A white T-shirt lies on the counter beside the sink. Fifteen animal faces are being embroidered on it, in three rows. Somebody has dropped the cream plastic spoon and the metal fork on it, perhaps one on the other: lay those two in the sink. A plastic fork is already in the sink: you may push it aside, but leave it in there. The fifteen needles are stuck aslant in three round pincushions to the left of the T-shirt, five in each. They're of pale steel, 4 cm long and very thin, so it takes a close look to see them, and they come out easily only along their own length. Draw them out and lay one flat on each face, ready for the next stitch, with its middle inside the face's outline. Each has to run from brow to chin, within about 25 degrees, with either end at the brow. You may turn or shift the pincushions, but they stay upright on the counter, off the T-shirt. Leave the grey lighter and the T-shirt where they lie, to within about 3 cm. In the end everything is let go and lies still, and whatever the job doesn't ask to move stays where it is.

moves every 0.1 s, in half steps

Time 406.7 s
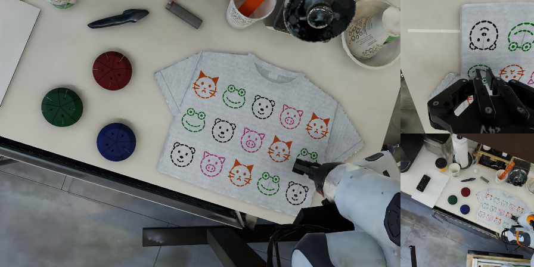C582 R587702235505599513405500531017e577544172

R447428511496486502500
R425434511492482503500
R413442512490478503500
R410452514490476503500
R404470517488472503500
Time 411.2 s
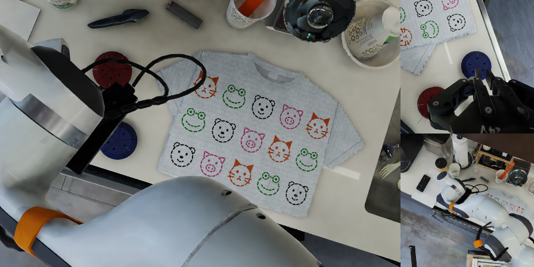C582 R483689251535590474440500420017e538572197

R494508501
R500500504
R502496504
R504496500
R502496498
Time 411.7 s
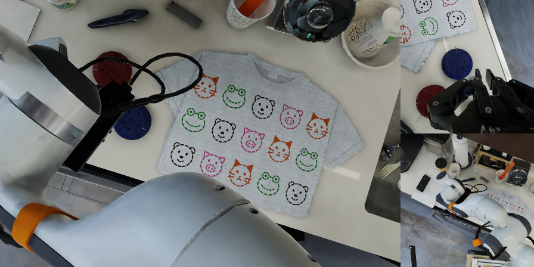C582 R482690251535590474440500420017e537573198

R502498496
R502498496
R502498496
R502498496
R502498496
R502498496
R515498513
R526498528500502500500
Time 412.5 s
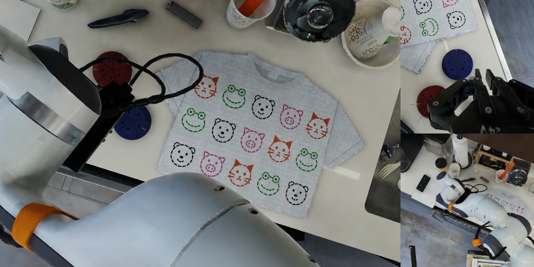C582 R483690252535590474439501420017e537573198

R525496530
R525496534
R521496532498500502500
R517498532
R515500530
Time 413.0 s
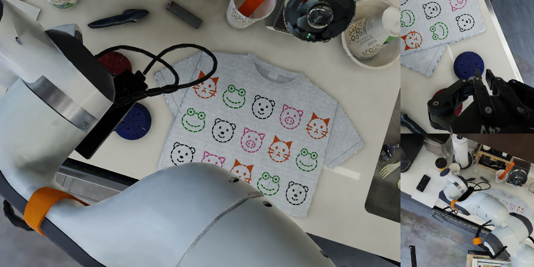C582 R487689257536590474437503422017e539574199

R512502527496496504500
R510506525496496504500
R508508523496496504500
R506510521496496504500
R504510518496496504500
